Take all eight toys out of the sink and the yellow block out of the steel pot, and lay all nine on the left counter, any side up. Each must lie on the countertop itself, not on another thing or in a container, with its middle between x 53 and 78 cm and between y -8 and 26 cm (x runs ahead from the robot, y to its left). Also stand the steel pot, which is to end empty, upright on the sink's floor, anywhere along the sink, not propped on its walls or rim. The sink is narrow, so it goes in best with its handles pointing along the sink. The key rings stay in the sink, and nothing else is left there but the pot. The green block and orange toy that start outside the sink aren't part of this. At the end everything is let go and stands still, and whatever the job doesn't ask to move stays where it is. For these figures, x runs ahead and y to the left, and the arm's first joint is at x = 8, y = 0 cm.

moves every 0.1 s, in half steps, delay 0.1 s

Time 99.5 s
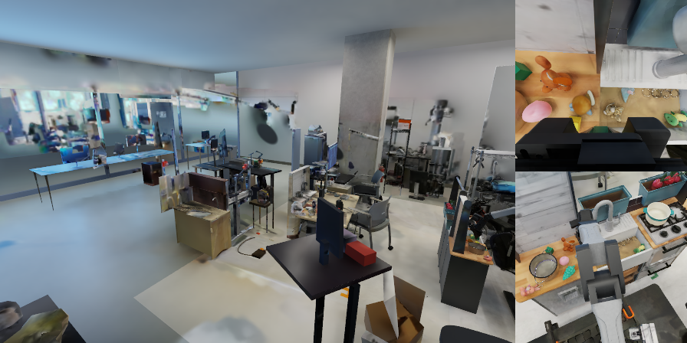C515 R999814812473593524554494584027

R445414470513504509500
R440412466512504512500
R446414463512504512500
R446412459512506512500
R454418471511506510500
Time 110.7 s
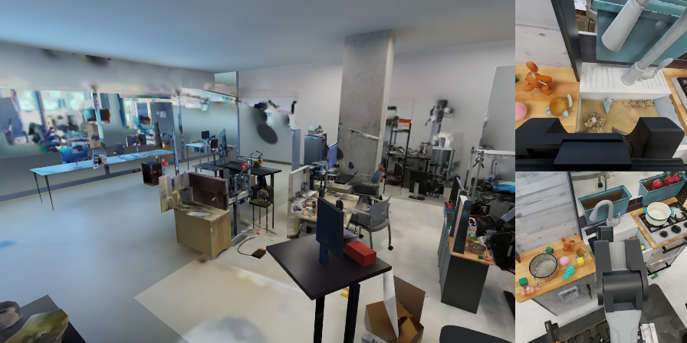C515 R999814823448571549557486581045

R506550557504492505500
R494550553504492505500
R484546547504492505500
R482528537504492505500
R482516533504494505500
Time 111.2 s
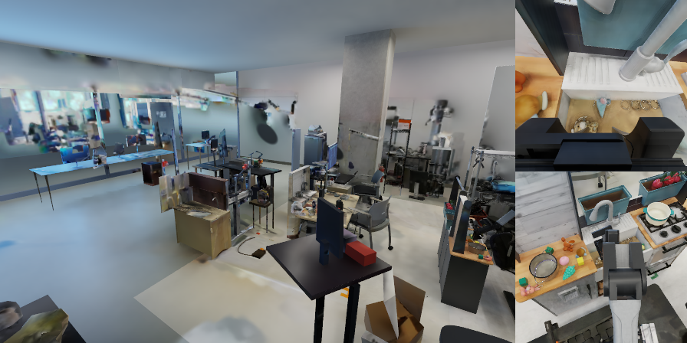C515 R999827831448571548556486582045

R482512533504494505500
R484512532503494503500
R488512526503496503500
R491508519
R491506519
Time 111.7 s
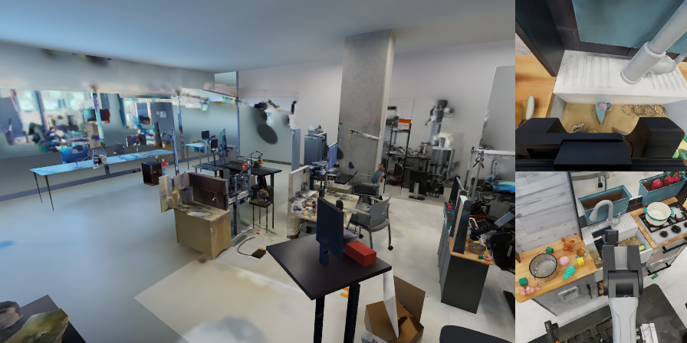C515 R999832834447570548556486582045

R488502521503496503500
R487502524503496503500
R486504522
R489504518
R492500512
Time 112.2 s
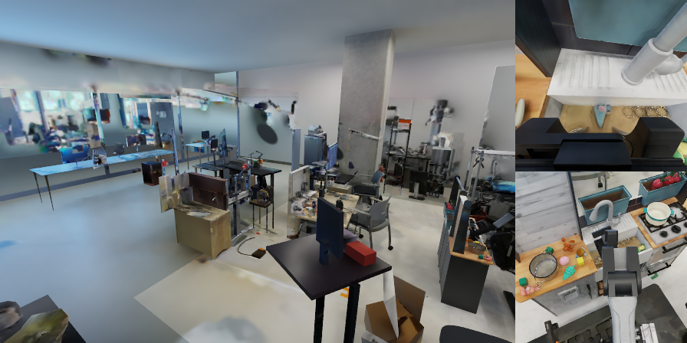C515 R999834836447569548556486582045

R493496510
R494492511
R494492511
R494492511
R493494510
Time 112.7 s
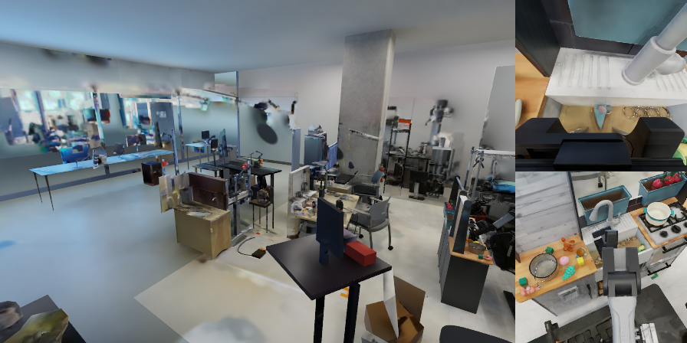C515 R999835836447569548556486582045

R496498506
hold
R503502501
R504502500
R503500503
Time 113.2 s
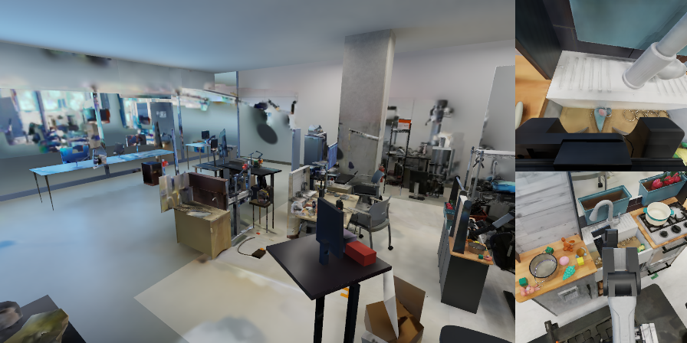C515 R999834837445569548554486583045

hold
hold
hold
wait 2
R495512503501498502512
R489524505499498503512
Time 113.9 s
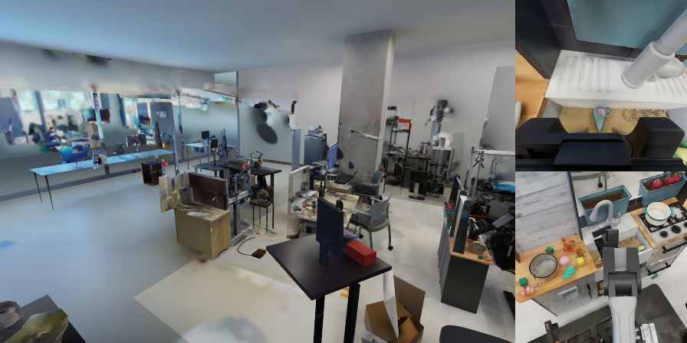C515 R999835837445569548554486583048

R482538508500498504506
R479542512501498506500
R485530507
R485524507503498505500
R483518512503500505500
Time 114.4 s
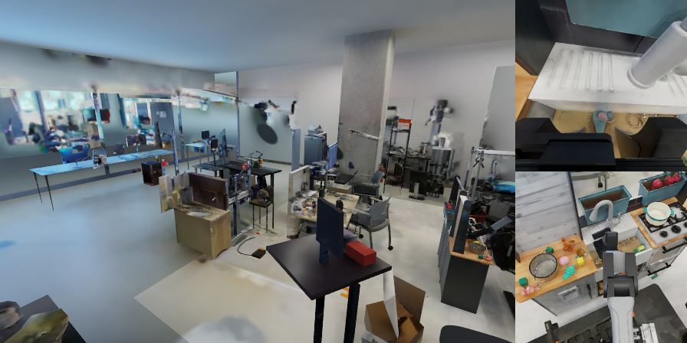C515 R999842840443567548554486583057

R483514515503500505500
R485512511
R487512506
R489512505
R487510506
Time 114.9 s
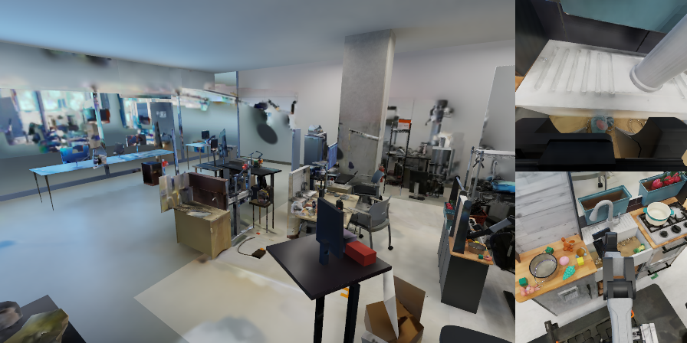C515 R999846843442565549553485583057

R488508508499502503500
R488504508
R490502507
R491500504
R494498501
